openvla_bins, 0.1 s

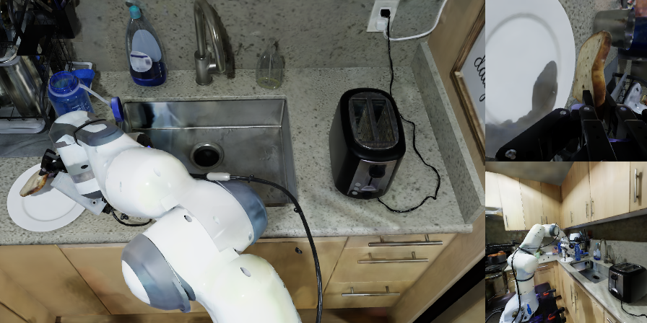R -491 29 1161, -84 17 52, -51 -55 -66, 11. Camera 1096, 0 -56 -83

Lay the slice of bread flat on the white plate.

128 128 128 128 128 128 31
